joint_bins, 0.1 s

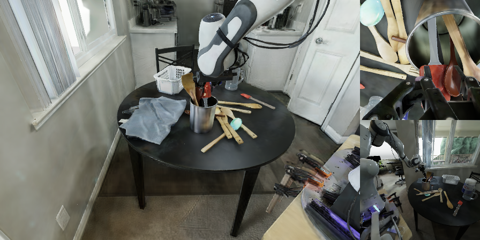R joints 51 38 -44 -117 15 157 39, 652 30 226, 25 -29 -92, 58 81 -9, 34. Camera 74 645 616, 65 -51 -56, -61 -79 1

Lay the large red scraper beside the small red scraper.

122 132 134 132 131 127 126 99
